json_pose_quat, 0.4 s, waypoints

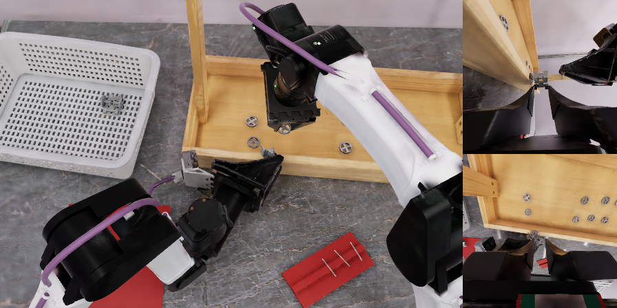R 419 -79 140, 39 5 -92, 12 -99 -1, 24. L 368 -63 75, 90 -44 -2, 1 -2 100, 31. Camera -23 -3 841, 47 2 -88, 3 -100 0
{"right": {"position": [0.419, -0.079, 0.140], "rotation": [0.016, -0.978, -0.056, -0.198], "gripper": 0.024}, "left": {"position": [0.368, -0.063, 0.075], "rotation": [0.591, 0.609, 0.373, 0.374], "gripper": 0.031}}

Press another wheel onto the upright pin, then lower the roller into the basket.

{"right": {"position": [0.403, -0.070, 0.141], "rotation": [0.007, -0.978, -0.051, -0.204], "gripper": 0.000}, "left": {"position": [0.368, -0.064, 0.075], "rotation": [0.591, 0.609, 0.374, 0.375], "gripper": 0.000}}
